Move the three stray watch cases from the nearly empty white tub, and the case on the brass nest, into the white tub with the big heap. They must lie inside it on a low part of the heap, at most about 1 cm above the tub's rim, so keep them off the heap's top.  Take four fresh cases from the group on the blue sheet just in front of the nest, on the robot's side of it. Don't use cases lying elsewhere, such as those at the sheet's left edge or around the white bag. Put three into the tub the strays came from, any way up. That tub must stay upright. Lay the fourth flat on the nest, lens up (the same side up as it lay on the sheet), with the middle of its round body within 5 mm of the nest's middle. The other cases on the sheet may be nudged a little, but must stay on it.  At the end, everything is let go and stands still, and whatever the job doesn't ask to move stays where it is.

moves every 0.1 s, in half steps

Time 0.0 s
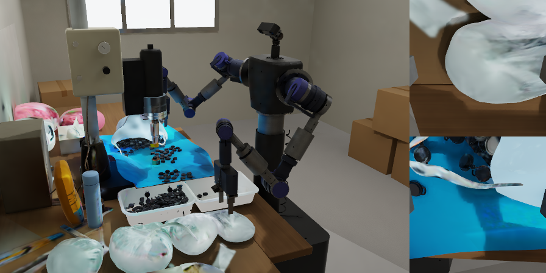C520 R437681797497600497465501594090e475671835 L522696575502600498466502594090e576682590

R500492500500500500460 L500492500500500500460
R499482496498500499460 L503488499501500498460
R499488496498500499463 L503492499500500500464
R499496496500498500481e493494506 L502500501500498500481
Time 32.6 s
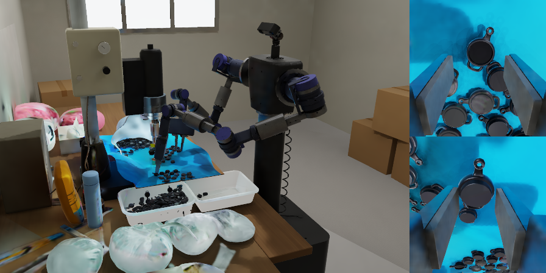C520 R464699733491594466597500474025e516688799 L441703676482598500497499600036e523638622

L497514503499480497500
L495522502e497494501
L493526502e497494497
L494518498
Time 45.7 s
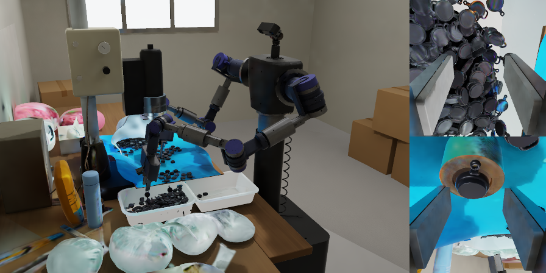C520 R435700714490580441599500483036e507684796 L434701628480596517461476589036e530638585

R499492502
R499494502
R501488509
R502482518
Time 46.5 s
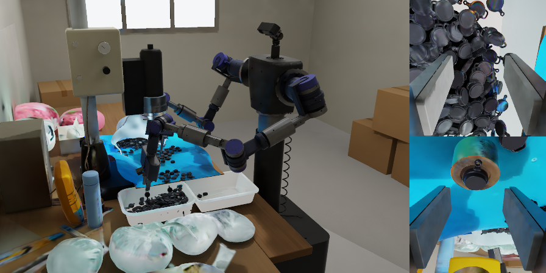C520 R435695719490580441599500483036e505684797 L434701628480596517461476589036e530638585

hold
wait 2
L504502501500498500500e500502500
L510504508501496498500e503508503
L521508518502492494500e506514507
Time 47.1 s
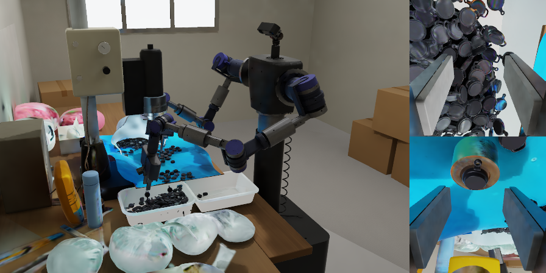C520 R435695719490580441599500483036e505684797 L435701629480597517458476588036e531639585

L532512524505486493500e511522506
L541514532505484491500e515530505
L549516535506480489500e518534509
L558516538507476488500e522540510
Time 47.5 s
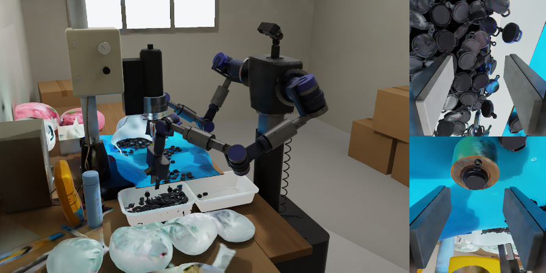C520 R435695719490580441599500483036e505684797 L444704636485597519444476579036e534646586

L565514539507472488500e528544510
L568512536507470488500e532548512
L569510532507468488500e536550513
L571508528507464488500e538550514
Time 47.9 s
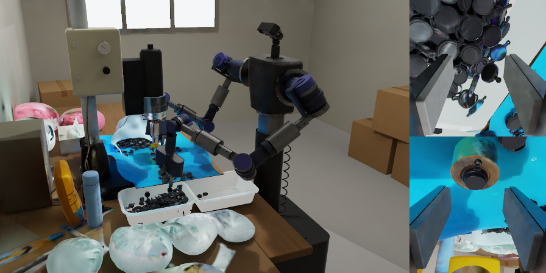C520 R435695719490580441599500483036e505684797 L459706643489597521424478561036e541656589

L572506524505460487500e539550514
L572504518505458487500e541548515
L572500513507458488500e546548515
L570498506507456488500e548548515
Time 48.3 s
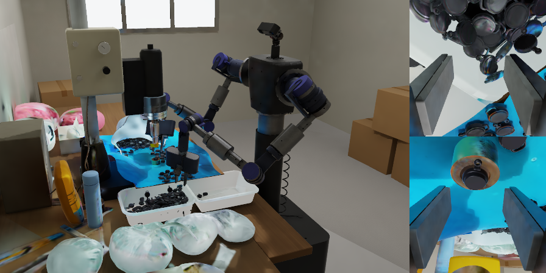C520 R435695719490580441599500483036e505684797 L474706646491597522406485532036e550666592

L568496499506454489500e550544516
L566496494504454489500e550542516
L561498490504456489500e545536516
L555496488505458491500e544534514
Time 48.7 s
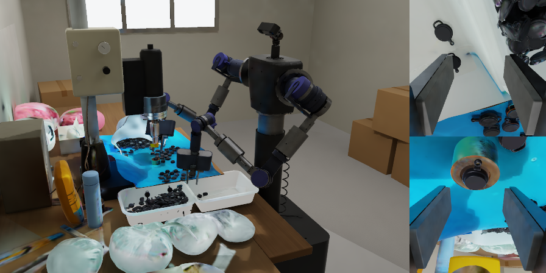C520 R435695719490580441599500483036e505684797 L487705645491597523400492497036e560674595

L552494487503462491500e540528513
L545496487503466492500e536524513
L539498487502470494500e533520510
L532498488502476494500e527516508
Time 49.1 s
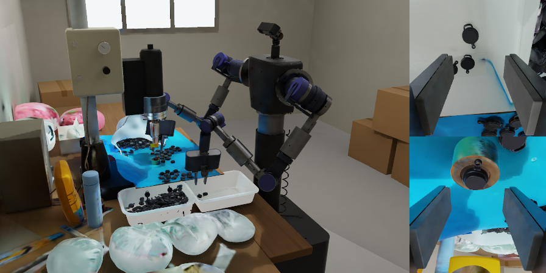C520 R435695719490580441599500483036e505684797 L496704642491597523404498472036e567679597

L524498492502482494500e519510507
L515500495501490496500e511506504
L505500498e506502502
hold
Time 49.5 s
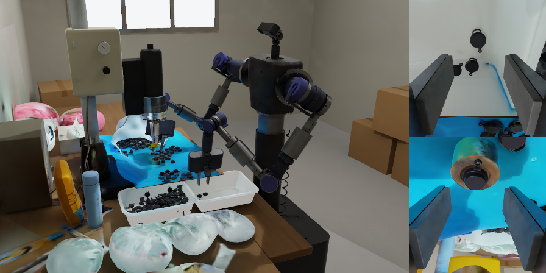C520 R435695719490580441599500483036e506684797 L499704641492597523406500466036e569680598

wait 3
R530512498510502497500e510500491
R593528502531508492500e533504474
R633530508544514491500e549504460
R605518511536512496500e540502468
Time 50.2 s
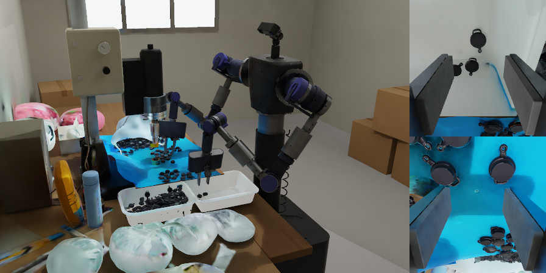C520 R454699720490591461597500475036e511684793 L499704641492597523406500466036e569680598

R545504504515504499500e518500485
R508500501
hold
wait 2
L497510508496500499500
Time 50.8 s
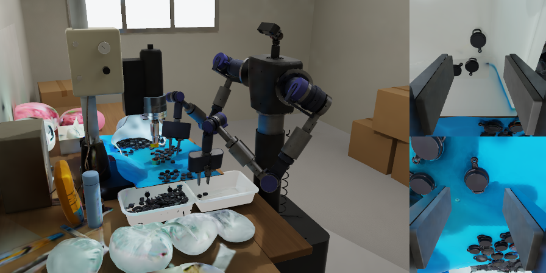C520 R458700720490593464597500474036e513684791 L499704641492597523406500466036e569680598

L495518515492500497500
L494520517490500498500
L496520518490500498500e494506538
L496520518492500497500e496506545
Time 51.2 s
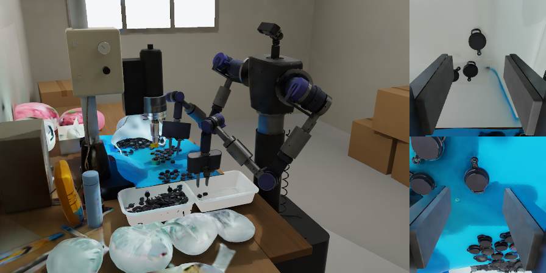C520 R458700720490593464597500474036e513684791 L497708645493599516406499466036e568681603

L495518519493500495500
L496522511
L498524506
L501524503
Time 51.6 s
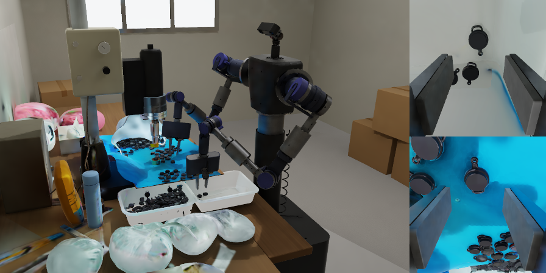C520 R458700720490593464597500474036e513684791 L497712647495599513406500466036e568681607

L501522503e516510514
L499520502e515510518
L501518504
L499514502
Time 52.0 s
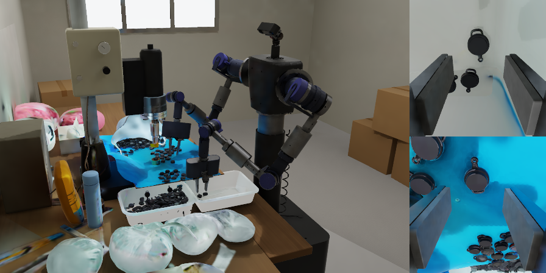C520 R458700720490593464597500474036e513684791 L497716647495599513406500466036e570683609

L499512502
L499512502
L499512502
L499512502
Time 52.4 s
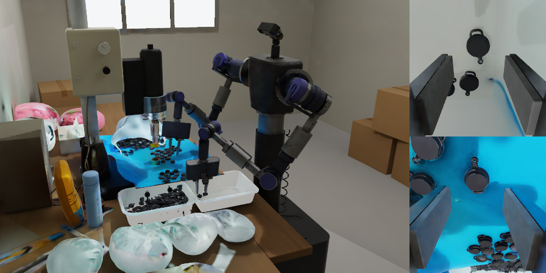C520 R458700720490593464597500474036e513684791 L496719648495599513406500465036e571683609

L501510503
L502508501
L500508500
L500508500
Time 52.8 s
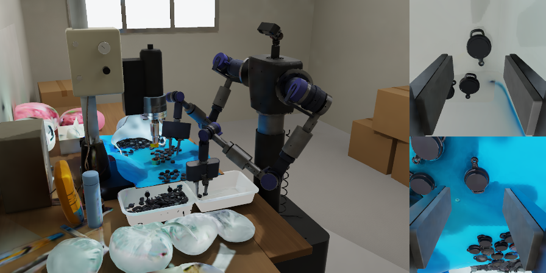C520 R458700720490593464597500474036e513684791 L497720648495599513406500466036e571683609

L500506500
L499506502
L499506502
L500506500
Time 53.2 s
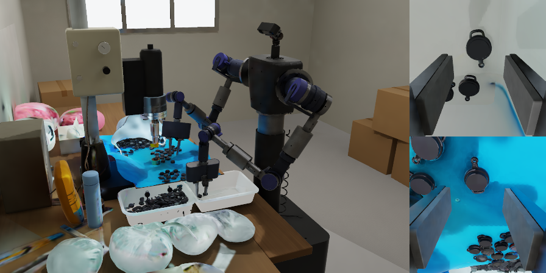C520 R458700720490593464597500474036e513684791 L496722648495599513406500466036e572684609

L500506500
L500504500
L500504500
L500504500
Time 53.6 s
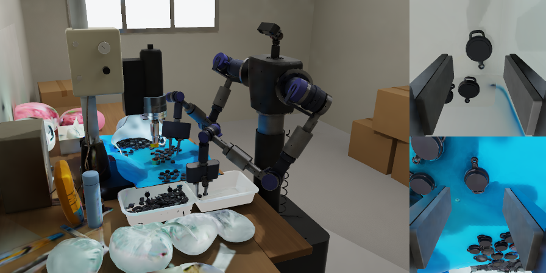C520 R458700720490593464597500474036e513684791 L496723648495599513406500466036e572684609

L500506500
L499506502
L499506502
L500504500
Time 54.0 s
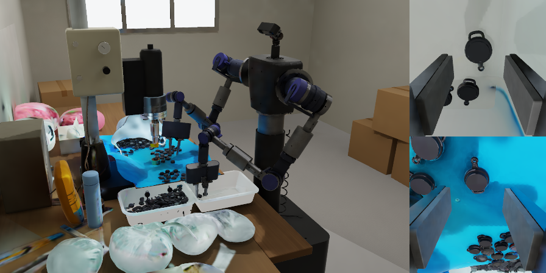C520 R458700720490593464597500474036e513684791 L496724648495599513406500466036e573684609

hold
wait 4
R496508492514500497500 L500510500
R494516487531500492500 L500518500
R494516487518500496500 L500516500
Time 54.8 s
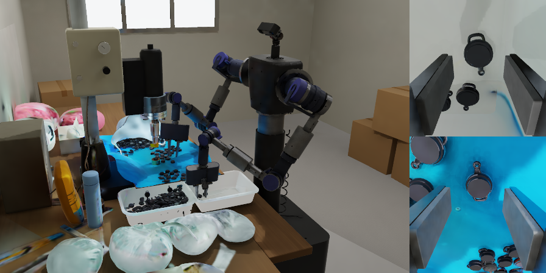C520 R457702719493597476597500474036e509681786 L496726648495599513406500466036e574684608

R495520490 L499514502
R498528493 L499516502
R498528493 L501516503
R500522494 L501512503
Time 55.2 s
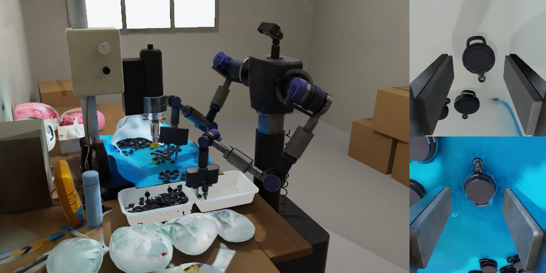C520 R456706717493597477597500474036e509682786 L496729649495599513406500466036e575685608

R499514497 L500510500
R499512497 L500512500
R501512498 L499512502
R502510501 L499510502
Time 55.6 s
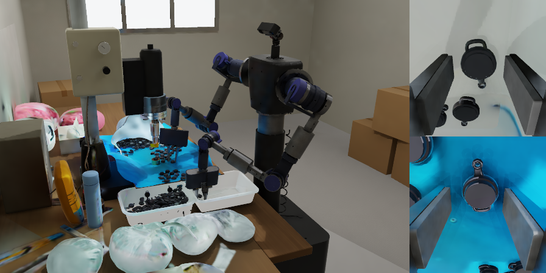C520 R456709717493597476597501474036e510682787 L496731649495599513406500466036e575685608

R500506500500500500478 L500504500500500500478
R501506498501500498478 L500502500500500500478
R501504498502502501490 L505506498500500500489
R498500499502502501490 L503500499500500500489
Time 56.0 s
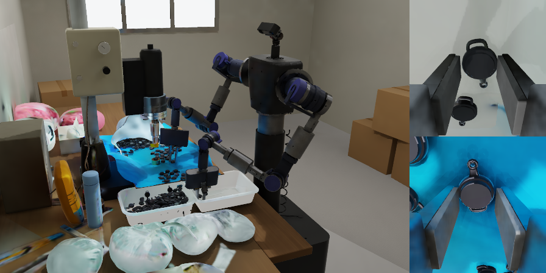C520 R457709717494597477597500474025e510682787 L496731649494599513406499465026e575685608

R498500499500500500490 L502502501500500500489
R500488500 L500490500
R501478503 L501476498
R501486503 L501484498
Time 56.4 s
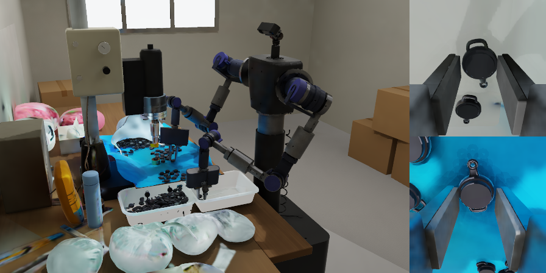C520 R457707717494597477597500474025e510682786 L497730649495599513406499466026e575685608

R501484504 L501486498
R505478508499500504490 L501480498
R506476507498500506490e511502498 L501478498
R505476508498500506490 L501478496
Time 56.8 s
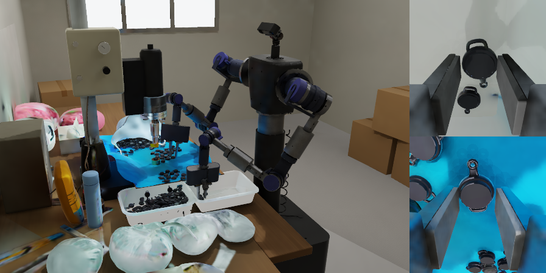C520 R457702719491597476597503474025e510682786 L497726648495599513406499466026e574684608

R507474509 L501476496
R507474509499500504490 L501476496
R503482503 L501484498
R504484506499500504490 L501486498
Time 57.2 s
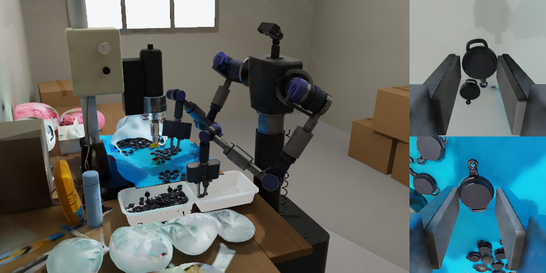C520 R458698720488596475596505474025e510682786 L497722647495599513406499466026e573684608

R505476508498500506490 L501480498
R505474508 L501476498
R505474508499500504490 L499476497
R505474508498500506490 L499476496
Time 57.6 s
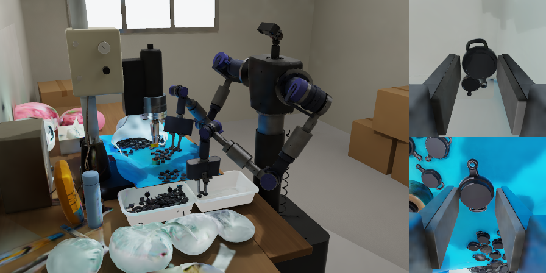C520 R460692722485595474596508474025e510682786 L497717647495599513406499466026e571683608

R507474509498500506490 L501476496
R504484506 L501486498
R504484506499500504490 L501484498e495500513
R506476507 L501478498e493498514
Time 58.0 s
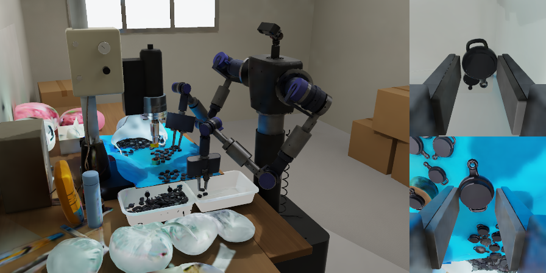C520 R461688723483595473596510474025e510681786 L498713646495599513406500466026e569682609

R506474507499500504490 L501476498
R505474508498502506490 L501478498
R505474508498502506490 L501478498
R505474508498500506490 L501476496
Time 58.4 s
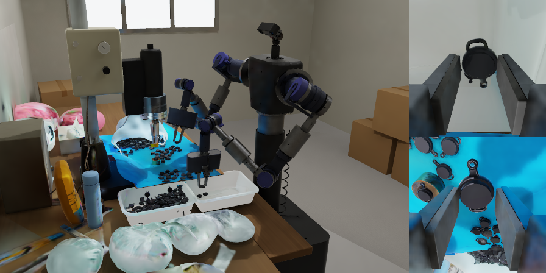C520 R462682725479594472595514473025e509681785 L498708645495599513406499466026e567682610

R504482506 L501484498
R501494503 L500494500
hold
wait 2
L484502498501496503490e494496500
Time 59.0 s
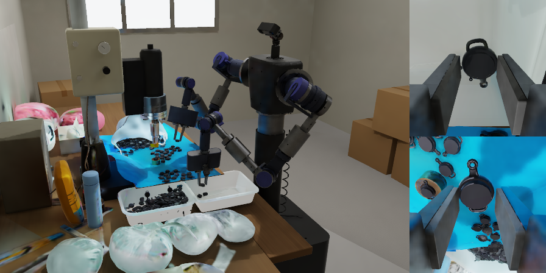C520 R463681726478593472595514473025e508681785 L498706645495599513406499466026e566681610

L436504494504486508490e481490495
L380504484505474517490e463480491
L334500469506464524490e451472488
L312496450507458528490e445466486
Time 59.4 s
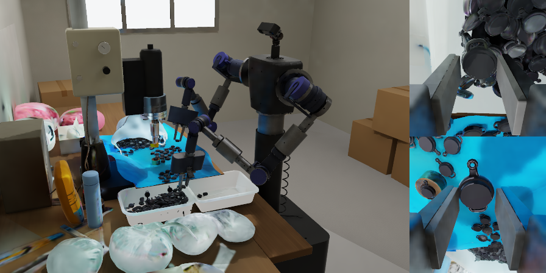C520 R463681726478593472595514473025e508681785 L470707641478596515417489446026e558676609

L301486433508458531490e442460485
L314480428508462531490e445460486
L336474425506466530490e454462487
L382476440504476523490e466470490
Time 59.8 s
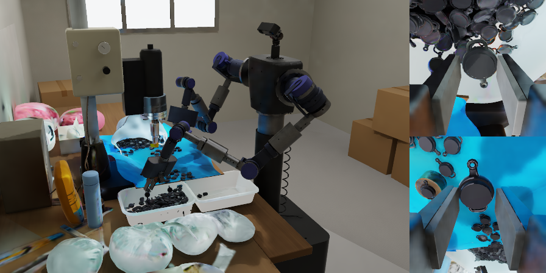C520 R463681726478593472595514473025e508681785 L433703626454588511438477425026e548669606

L428482463502486513490e477480494
L476494485501494504490e490492498
L495498496
hold
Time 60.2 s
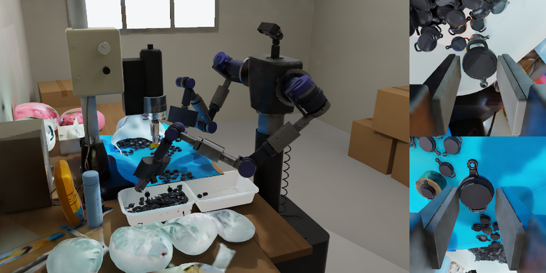C520 R463681726478593472595514473025e509681784 L426701623450586509442475422026e546667605

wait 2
R505506485500496500490e503500497
R521520444498486499490e516500491
R546538391496472499490e530502481
R580556350494462498490e543502475
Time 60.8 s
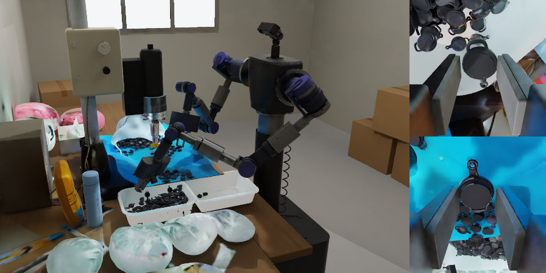C520 R469687709482593467598514487025e513681782 L426701623450586509442475422026e546667605

R618572322492454497490e553500471
R651582315489452496490e560500471
R678588322489454494490e562498471
R696586344489456494490e560494471
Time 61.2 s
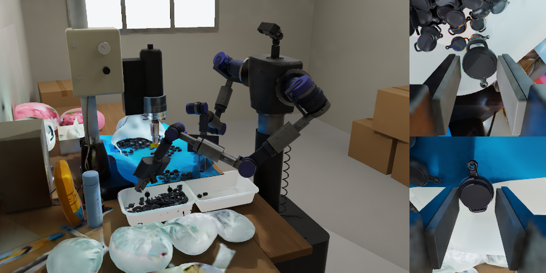C520 R497702675497591458598511517025e523680776 L426701623450586509442475422026e546667605

R692580372489462494490e555494478
R672568403490470492490e548494479
R633550434493478495490e535494485
R581530466497488497490e522496491
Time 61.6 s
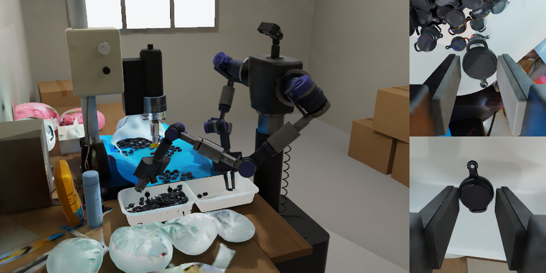C520 R534718652512587453592509539025e533679772 L426701623450586509442475422026e546667605

R530510488e510498497
R505502498
hold
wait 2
R501508498 L500508500
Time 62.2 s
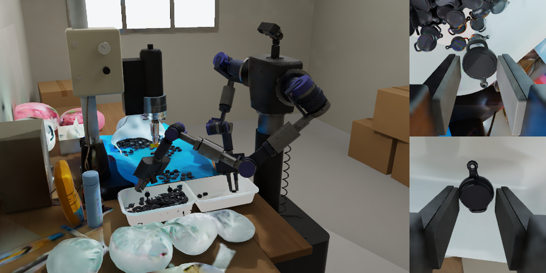C520 R536719651513587452591509540025e534679771 L426701623450586509443475422026e546667606

R501514498 L500516500
R500514500e468504507 L502522501e506512530
R499512502e459504508 L502528501e508514537
R497510501 L501530503
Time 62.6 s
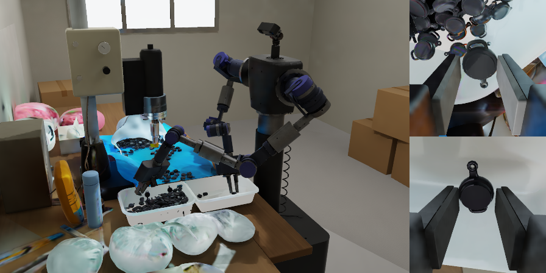C520 R537721651513587452591509540025e529679772 L426706622450586509443475422026e547669610

R498510499 L499528502
R500508500 L500528500
R499510502e476502506 L500528500e507508522
R500510500e473502505 L502528501e506508525
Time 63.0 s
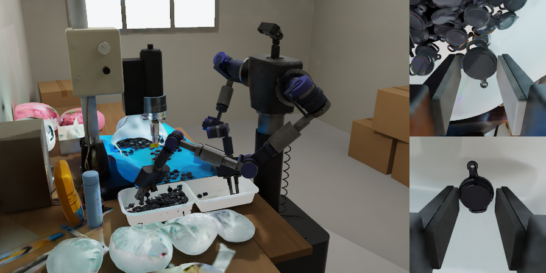C520 R537723651513587452591508540025e527680773 L426712622450586509443475422026e549671612

R498510499 L501528503
R500508500 L500528500
R499510502 L500528500
R499510502 L500528500
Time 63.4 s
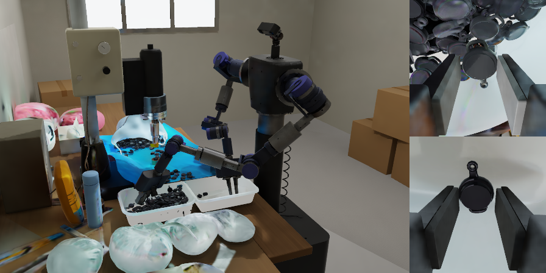C520 R536725651513587452591509540025e526680773 L426717622450586509443475422026e550672613

R500506500e486500503 L502520501
R500502500500500500514e485500501 L502506501500502500514e500502511
R498500499499500502511 L500500500500502500510e498500512
hold
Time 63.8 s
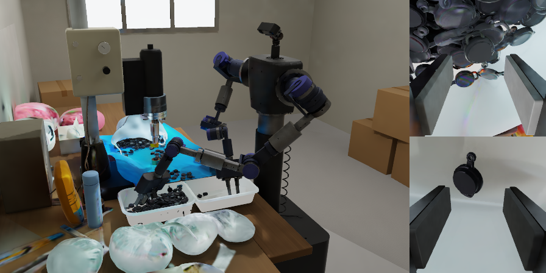C520 R537726651513587452591509540036e524680774 L426719622450586509443475422037e551672615

hold
hold
hold
R500488500 L500488500
